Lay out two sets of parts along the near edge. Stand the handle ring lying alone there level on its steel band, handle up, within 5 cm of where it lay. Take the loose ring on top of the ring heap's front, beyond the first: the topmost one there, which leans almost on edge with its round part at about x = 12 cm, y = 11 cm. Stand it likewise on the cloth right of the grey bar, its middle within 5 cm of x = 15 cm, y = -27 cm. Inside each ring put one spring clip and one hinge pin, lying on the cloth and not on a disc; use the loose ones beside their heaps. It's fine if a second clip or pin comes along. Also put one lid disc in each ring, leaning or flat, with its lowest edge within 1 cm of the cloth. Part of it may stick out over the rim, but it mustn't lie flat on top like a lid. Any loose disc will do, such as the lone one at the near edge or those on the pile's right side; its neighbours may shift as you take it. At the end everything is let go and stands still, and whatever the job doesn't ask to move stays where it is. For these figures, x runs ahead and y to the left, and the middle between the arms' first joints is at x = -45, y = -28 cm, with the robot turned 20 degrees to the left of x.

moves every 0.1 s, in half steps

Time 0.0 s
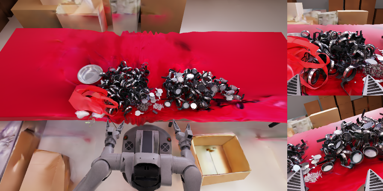C559 R576807374504536593595527486119e559773210 L445812379504539592600502495119e393752233

R495510511500492489460 L505500518496512507474
R489518526499484477460 L509498537495522514474
R484524534499478472460 L518496548493528519490
R483526536499474469460 L520498552492532520500
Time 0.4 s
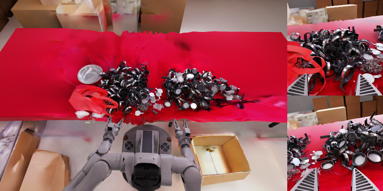C559 R574811378499536593599512497055e568779214 L447811386513544589597511480092e388751240

R481526537499474469460 L517498555492532520500e464504570
R483526539499476469460 L516498553492532520500e464496579
R483526539498476468472e586526549 L514494555493532521500
R484526537498474468492e589520551 L514496555493532521500
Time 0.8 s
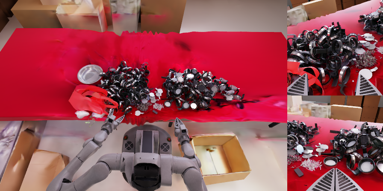C559 R570817386491539592599490514000e583785222 L450811396526552581588522458092e380749256

R487524537499474466500 L516498556493532521500
R485526539501476467500 L514496555492532520500
R483526539499476469500 L514496555491532521500
R481528537498474468500 L513496556492532523500
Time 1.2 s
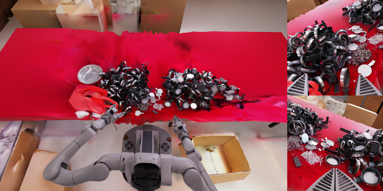C559 R567822393484542589590469531000e597787233 L453812406536561571572530437092e377740275

R484526537498474468500 L513494556493532521500
R484526537499476469500 L511492558493532521500
R485526539501476467500 L513490559493532521500
R485526539499476466500 L513490559496532521500
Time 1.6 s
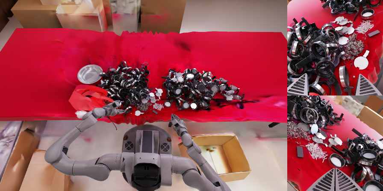C559 R563829400479548585574451545000e609786247 L456817413541572556551532420092e378732294

R488524539498476468500 L509462578502532521500
R490522540501476467500 L511446593502536524500e509552613
R491522541501476467500 L511442604498544528500e518572641
R490520543501476467500 L524438617495550531500e533572669
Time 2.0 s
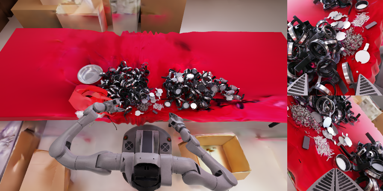C559 R559836406476554580553438558000e619782262 L453819419541577549540533415092e379737303

R493516545502476466500 L540436623494558536500e550552697
R494514547502476466500 L553432627493564540500e569522715
R504498537502486480500 L555430607497556535500e564492685
R505492541505488480500 L552428605497558538500e577464683
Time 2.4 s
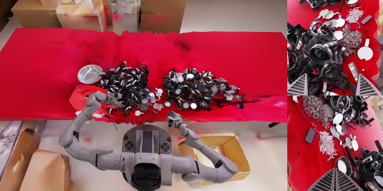C559 R557840412475559577532430564000e623779275 L456819429542583536518531407092e384744320

R492516534501480473500e497510550 L539430604497556538500e588444672
R493512548502478469500e492516558 L525434581501538528500e565442617
R490506554503478470500 L516438553506518514500e534450557
R491490538504486484500 L506458525507504501500
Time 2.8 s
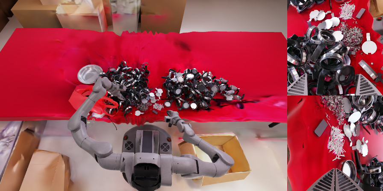C559 R556846418476565572508427568000e622781285 L460812440536589527494531405092e393737339

R492488537504488487500 L502486507
R491510527501486482500
R489506529501486482500 Le499472501
R492494523501492490500 Le499466501
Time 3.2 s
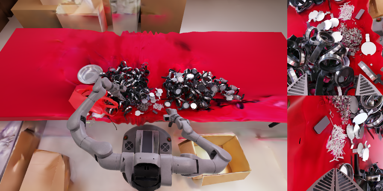C559 R554848422478568570494427568000e621783291 L460812440536589527494531405092e393735339

R493496519501492493500 L493480510
R492504514501492490500 L500496500
R493504513501492490500e488512513 L501510496
R492502512501494493500 L500508497e501472501
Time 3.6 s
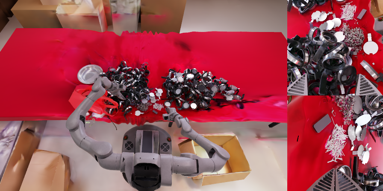C559 R554849425479569569486428567000e619784294 L460812440536589527494531405092e393733339

R493504510500494494500 Le501468501
R492504509500494494500 L495482509
R495502511501494493500
R493502507500494494500 L501508496
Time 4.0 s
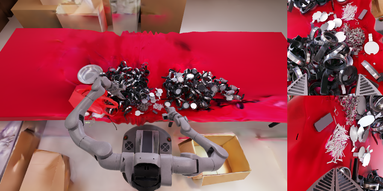C559 R553850426479570569480428567000e618785295 L460810440536589528494532406092e393729339

R496500504 L500506497
R497498503 Le501484501
Le501486501
L499494504
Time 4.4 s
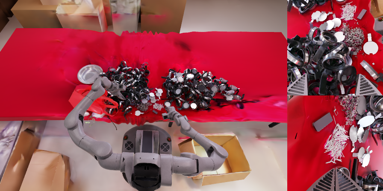C559 R553850427479570568479429567000e618785296 L460810440536589528494532405092e393728339

hold
L500504497
L500504497
hold
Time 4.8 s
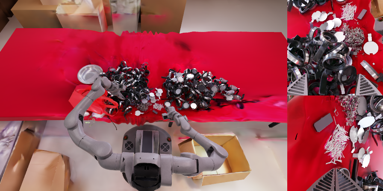C559 R553850427479570568479429567000e618785296 L460811440536589528495532405092e393728339

hold
hold
R492514509
R484528520
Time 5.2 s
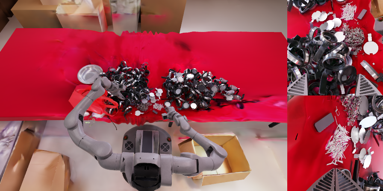C559 R552852428479570568478429567000e616786297 L460811440536589528495532405092e393728339

R478530526
R479528527
R488520519
R493512510
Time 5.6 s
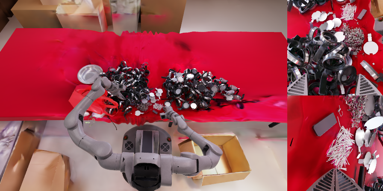C559 R549858431479571568479429567000e612790300 L460811440536589528495532405092e393728339

R497508503
R500506500
R501504496
R501506493
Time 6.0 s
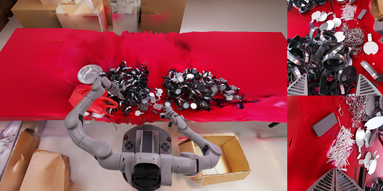C559 R549859432479570568479429567000e612791300 L460811440536589528495532405092e393728339

R503510491
R504512490
R505508486
R508508480
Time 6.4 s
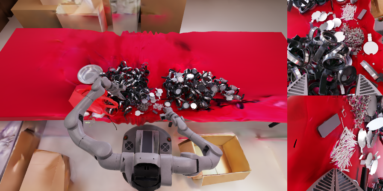C559 R549860430479570569478428566000e613790298 L460811440536589528495532405092e393728339

R515506470
R523506461
R529508461
R529508470
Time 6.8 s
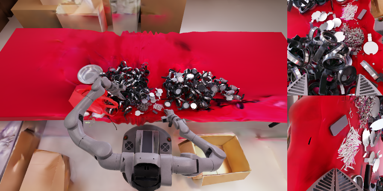C559 R552860424478569569478428566000e616788293 L460811440536589528495532405092e393728339

R526508475
R522508480
R517508483
R512506484
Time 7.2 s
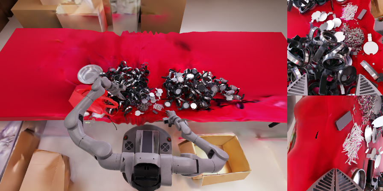C559 R555860422479569569478428566000e619785291 L460811440536589528495532405092e393728339

R511506486
R511506486
R511506486
R512508487
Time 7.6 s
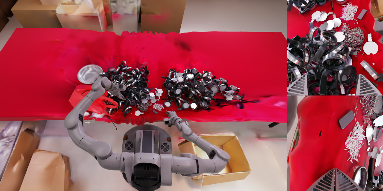C559 R557860420479569569478428566000e620784289 L460811440536589528495532405092e393728339

R511508488
R507506490
R503506491
R501506493e496506493
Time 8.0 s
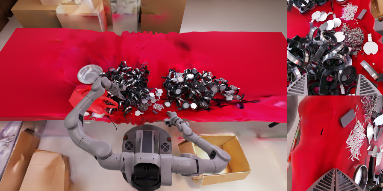C559 R558860419479569569478428566000e621783289 L460811440536589528495532405092e393728339

R501506493
R500508492
R500506494
R501506496
R501504496
R499498499
R499494501
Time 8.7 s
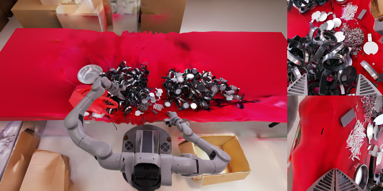C559 R558860419479570569478428566000e620783288 L460811440536589528495532405092e393728339

R499474501
R499456501
R485454510496494490516
R469462512490486482516
